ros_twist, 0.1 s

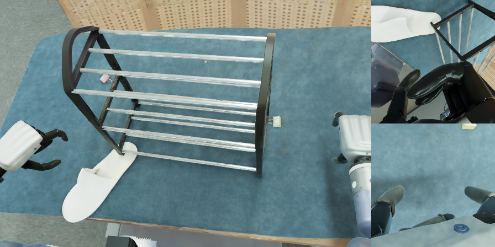R 388 -376 144, 25 20 -95, 97 0 26, 76, tips 8 88 131, 1 155 140, -12 84 85, -29 82 72, -45 83 62. L 280 279 221, 24 -58 -78, 83 -29 47, 48, tips -5 87 125, 8 128 147, 21 81 96, 34 87 76, 51 86 67. Camera 2 -197 893, 47 22 -85, 16 -97 -17

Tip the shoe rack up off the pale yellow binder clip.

right_twist: {linear: {x: 0.067, y: 0.076, z: -0.065}, angular: {x: -0.03, y: 0.18, z: 0.11}}
right_gripper: {position: 0.068}
right_thumb: {thumb_x: 0.000, thumb_y: 0.011, thumb_z: -0.008}
right_index: {index_x: -0.001, index_y: -0.016, index_z: 0.002}
right_middle: {middle_x: 0.000, middle_y: 0.000, middle_z: 0.000}
right_ring: {ring_x: 0.000, ring_y: 0.000, ring_z: 0.000}
right_little: {little_x: 0.000, little_y: 0.000, little_z: 0.000}
left_twist: {linear: {x: 0.007, y: -0.124, z: 0.005}, angular: {x: 0.09, y: 0.01, z: -0.23}}
left_gripper: {position: 0.045}
left_thumb: {thumb_x: 0.000, thumb_y: 0.000, thumb_z: 0.000}
left_index: {index_x: 0.000, index_y: 0.000, index_z: 0.000}
left_middle: {middle_x: 0.000, middle_y: 0.000, middle_z: 0.000}
left_ring: {ring_x: 0.000, ring_y: 0.000, ring_z: 0.000}
left_little: {little_x: 0.000, little_y: 0.000, little_z: 0.000}
